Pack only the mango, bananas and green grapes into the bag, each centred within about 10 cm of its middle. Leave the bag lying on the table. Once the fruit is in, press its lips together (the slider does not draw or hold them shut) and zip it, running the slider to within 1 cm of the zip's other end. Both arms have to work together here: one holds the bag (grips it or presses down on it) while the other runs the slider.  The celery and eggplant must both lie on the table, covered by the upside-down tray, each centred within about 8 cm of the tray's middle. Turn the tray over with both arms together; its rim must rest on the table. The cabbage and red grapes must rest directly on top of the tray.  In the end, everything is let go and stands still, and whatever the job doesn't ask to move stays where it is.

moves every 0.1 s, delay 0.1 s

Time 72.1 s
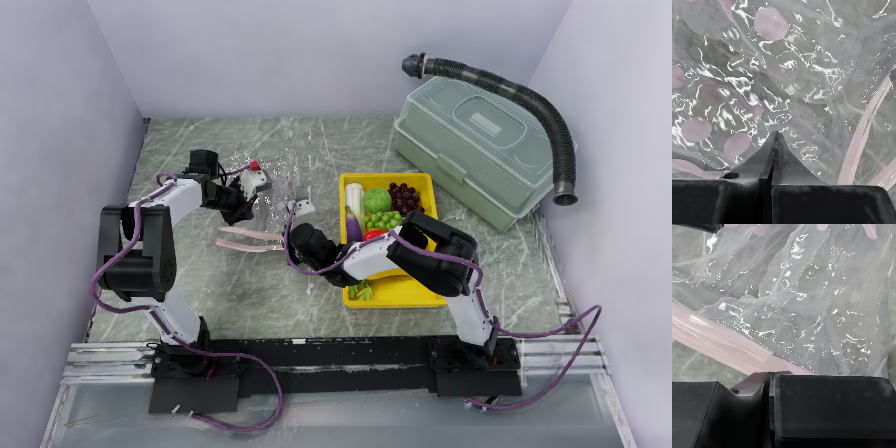C559 R471729376441546567581526553000 L449718391557573537547508412000

R497512506 L485456486520514502500
R501512504 L489463486516513501500
R504512501499500497500 L492462478519514500540
R506512499498500496500 L496464471520515500540
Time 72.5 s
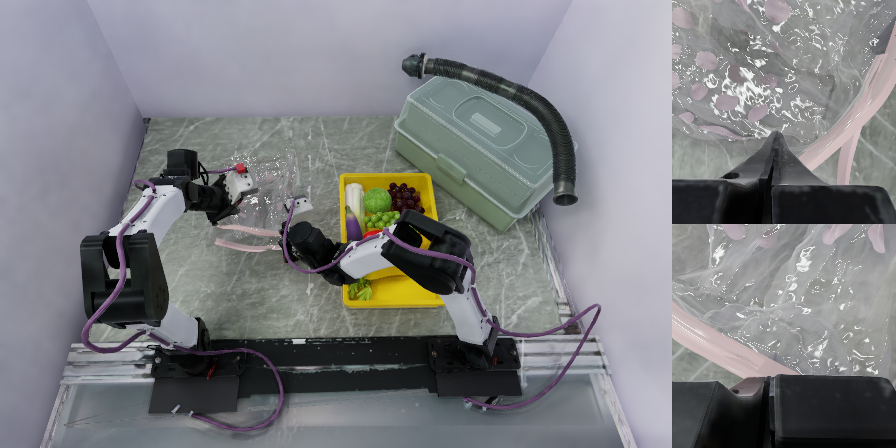C559 R468730378440543567580528553000 L444710388557570542539521411006

R507511498498500496500 L498471471518514500540
R507511498498500496500 L501475467518513500513
R507511498498500496500 L505482465518513500509
R507511498498500496500 L506489460516512500500
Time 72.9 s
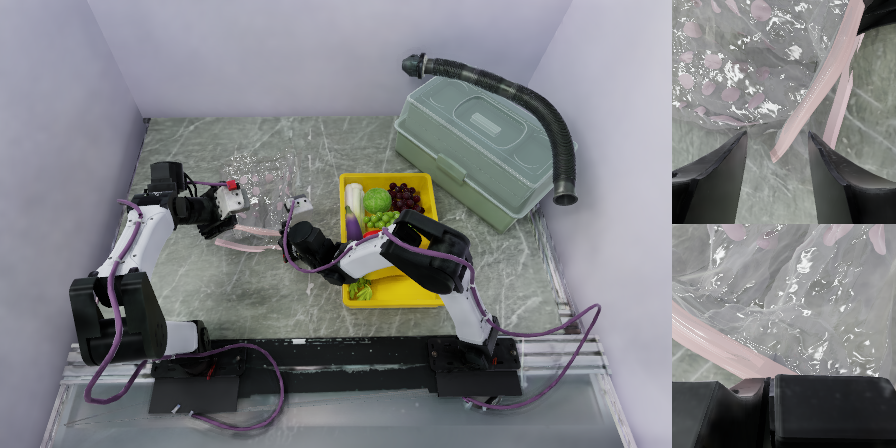C559 R468730378439543567579529554000 L443706377560566545530533411050

R507510498498500496500 L506487470514511499500
R507510498499501496500 L507488478514510499500
R507510498499501496500 L507492482512509499500
R507510498499501496500 L507497481511508499500
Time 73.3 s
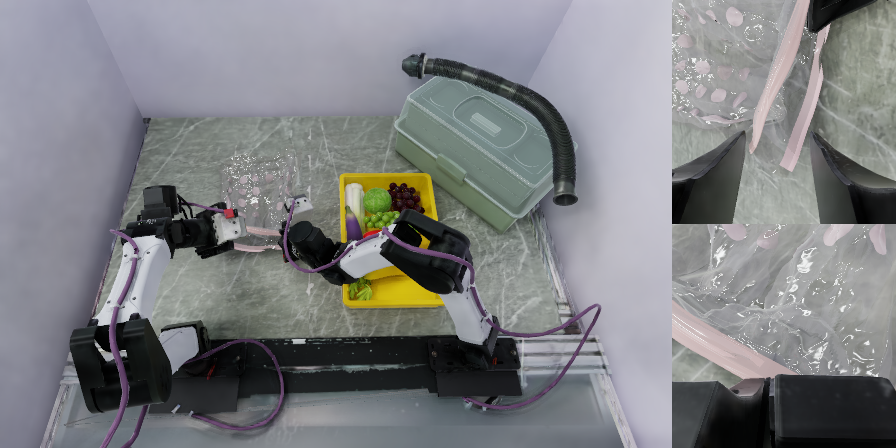C559 R468730378439543566579529554000 L444706368562563547524541412050

R507510498499501496500 L507493484511507499500
R507510498499501496500 L507493493509506498500
R507510498499501496500 L507495498507505498500
R507510498499501496500 L507498501505504497500
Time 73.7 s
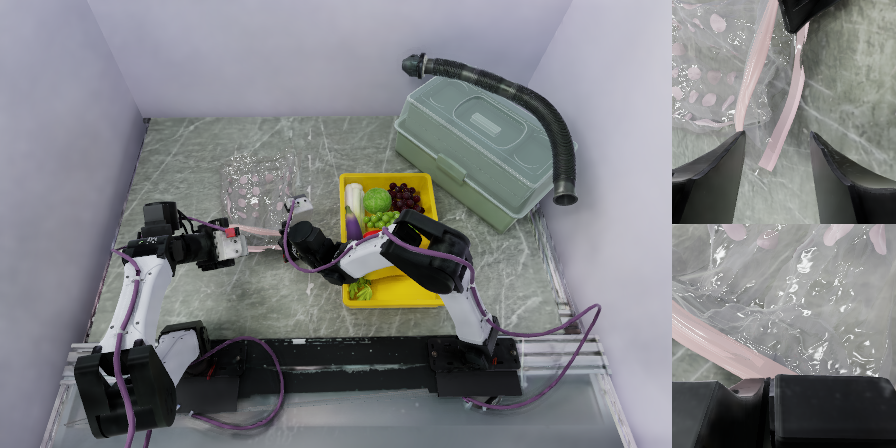C559 R468730378439543566579529554000 L445708363563561547521546413050

R507510498499501496500 L507498503506503498500
R507510498499501496500 L507497505507503498500
R507510498499501496500 L507495507507503498500
R507510498499501496500 L505491508507502498500
